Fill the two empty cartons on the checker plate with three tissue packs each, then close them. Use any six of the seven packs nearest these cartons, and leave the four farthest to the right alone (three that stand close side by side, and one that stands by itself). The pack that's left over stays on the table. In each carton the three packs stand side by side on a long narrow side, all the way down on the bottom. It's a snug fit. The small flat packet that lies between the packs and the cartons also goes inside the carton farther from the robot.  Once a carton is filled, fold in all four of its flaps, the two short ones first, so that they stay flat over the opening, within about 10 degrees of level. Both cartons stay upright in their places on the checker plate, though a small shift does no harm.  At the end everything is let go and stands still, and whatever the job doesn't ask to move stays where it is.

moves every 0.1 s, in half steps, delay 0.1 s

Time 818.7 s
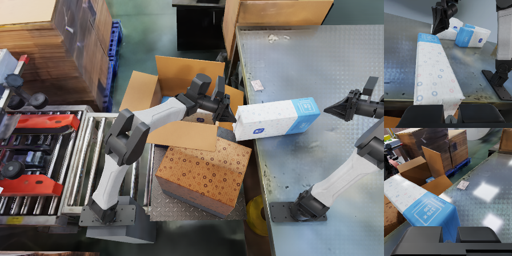C562 R632691369427541555566520573000 L544693360595525482490472405000

R490516513506496498500
R490520513506496498500
R491520512506496498500
R494516512506496498500
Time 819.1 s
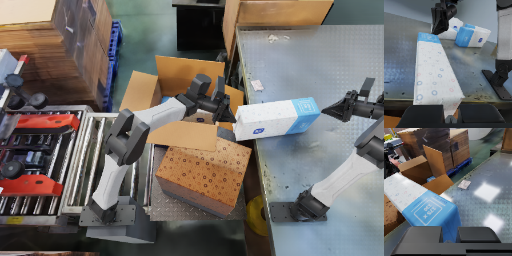C562 R630693369426540554565520574000 L543693360595525482490472405000

R497512512506498498500
R497510512506498498500
R497510512
R497508512
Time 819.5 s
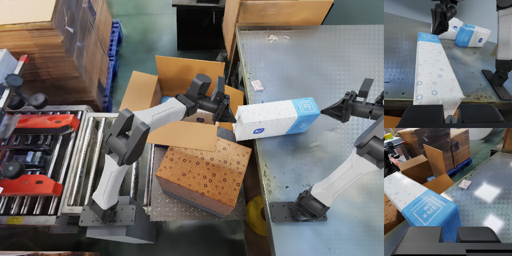C562 R630694370426540554564520574000 L543693360595525482490472405000

R497508512
R497506510
R499506506
R501504504
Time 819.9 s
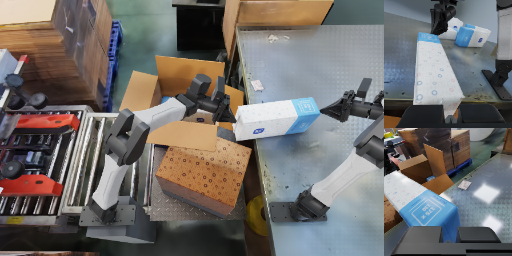C562 R629694371426540554564518575000 L543693360595525482490472405000

hold
hold
hold
hold
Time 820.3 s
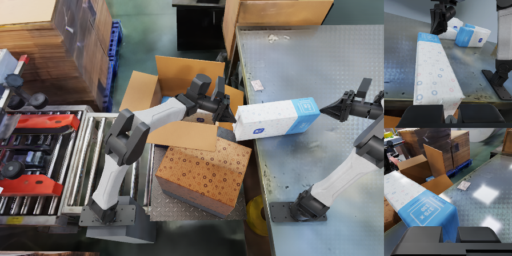C562 R630695371426540554564517575000 L543693360595525482490472405000

hold
hold
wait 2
R497498500503498498500 L503500500513508498500
R494498499506496495500 L506500501524514495500
